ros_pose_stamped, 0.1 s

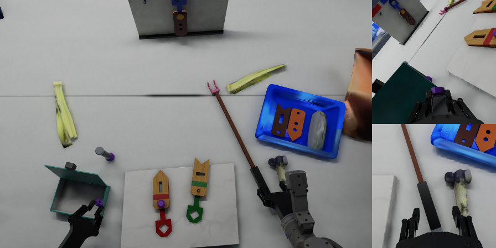R 511 -229 67, 64 9 -76, 13 -99 -1, 56. L 446 280 95, 87 -39 -30, -49 -64 -59, 21. Camera 451 8 864, 30 3 -95, 2 -100 -2
right_pose: {position: {x: 0.5105, y: -0.2292, z: 0.0674}, orientation: {x: -0.936, y: -0.061, z: -0.346, w: 0.027}}
right_gripper: {position: 0.0562}
left_pose: {position: {x: 0.4456, y: 0.2804, z: 0.0955}, orientation: {x: -0.691, y: 0.416, z: -0.587, w: 0.072}}
left_gripper: {position: 0.0211}

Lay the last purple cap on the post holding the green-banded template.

right_pose: {position: {x: 0.5094, y: -0.2800, z: 0.0622}, orientation: {x: -0.936, y: -0.079, z: -0.341, w: 0.030}}
right_gripper: {position: 0.0568}
left_pose: {position: {x: 0.4380, y: 0.2459, z: 0.1026}, orientation: {x: -0.553, y: 0.546, z: -0.619, w: 0.113}}
left_gripper: {position: 0.0000}
